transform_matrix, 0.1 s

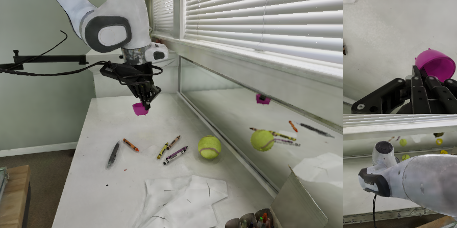R 520 197 89, 18 21 -96, -49 86 10, 4. Camera 286 -483 344, 40 84 -37, 90 -43 0
matrix: -0.849 -0.495 0.185 0.520 -0.457 0.864 0.212 0.197 -0.264 0.095 -0.960 0.089; gripper: 0.004

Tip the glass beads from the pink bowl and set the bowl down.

matrix: -0.848 -0.501 0.171 0.528 -0.448 0.851 0.273 0.238 -0.282 0.155 -0.947 0.072; gripper: 0.000
